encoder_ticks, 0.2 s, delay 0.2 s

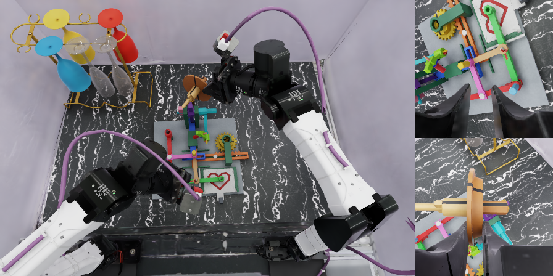R joints 23 102 104 -27 -36 -8, 421 -19 332, 45 82 -36, 85 -51 -11, 15. L joints -45 72 69 -50 22 66, 204 56 223, 13 -66 -74, -85 31 -42, 26. Camera 73 -3 839, 37 -2 -93, -2 -100 1
2307,3209,3234,1740,1641,1959,15,1539,2867,2834,1476,2302,2795,26

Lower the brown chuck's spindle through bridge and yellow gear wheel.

2347,3056,3068,1818,1635,1787,0,1539,2867,2834,1476,2302,2795,27
